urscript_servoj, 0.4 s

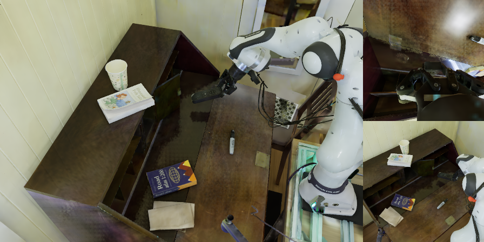R joints -41 20 -3 -119 52 138 -106, 500 -358 93, 47 26 -84, -41 91 5, 56. Camera 378 709 1137, 18 -61 -77, -96 -29 0
servoj([-0.7171, 0.3447, -0.0496, -2.0834, 0.9025, 2.4011, -1.8580])
rq_move(93)

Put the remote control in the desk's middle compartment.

servoj([-0.5712, 0.0974, -0.0299, -2.3759, 0.9596, 2.6919, -1.4435])
rq_move(210)
